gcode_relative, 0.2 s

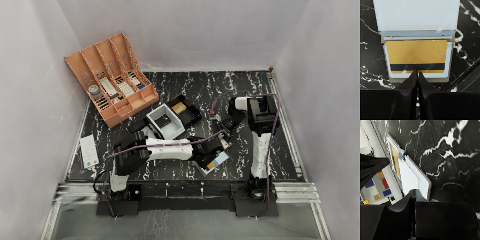R 229 -168 22, -48 70 -53, 34 -41 -85, 0. L 134 -87 35, 24 -32 -92, -81 -58 -1, 0. Camera -182 10 962, 51 1 -86, 0 -100 -2

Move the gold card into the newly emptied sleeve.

T2 G91 G1 X-0.6 Y-1.4 Z0.9
